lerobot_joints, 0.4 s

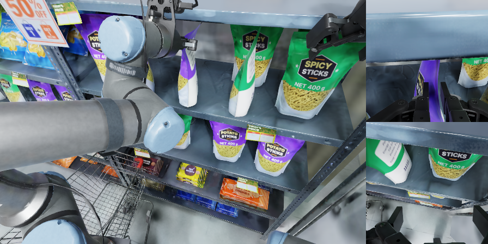R joints 76 -126 111 -103 -83 -12, 371 -231 324, 48 0 -88, -1 -100 0, 88. L joints 44 -100 128 -179 -64 -14, 550 101 264, 86 -25 -45, -28 -96 -1, 17. Camera -39 15 559, 66 13 -74, 12 -99 -6
{"right_j1.pos": 76.3, "right_j2.pos": -125.7, "right_j3.pos": 111.0, "right_j4.pos": -103.4, "right_j5.pos": -83.4, "right_j6.pos": -12.5, "right_grip.pos": 100, "left_j1.pos": 44.3, "left_j2.pos": -99.6, "left_j3.pos": 128.1, "left_j4.pos": -179.0, "left_j5.pos": -63.8, "left_j6.pos": -14.2, "left_grip.pos": 19}

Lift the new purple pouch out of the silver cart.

{"right_j1.pos": 76.3, "right_j2.pos": -125.7, "right_j3.pos": 111.0, "right_j4.pos": -103.4, "right_j5.pos": -83.4, "right_j6.pos": -12.5, "right_grip.pos": 100, "left_j1.pos": 44.2, "left_j2.pos": -91.4, "left_j3.pos": 132.3, "left_j4.pos": -199.4, "left_j5.pos": -62.3, "left_j6.pos": -10.6, "left_grip.pos": 0}
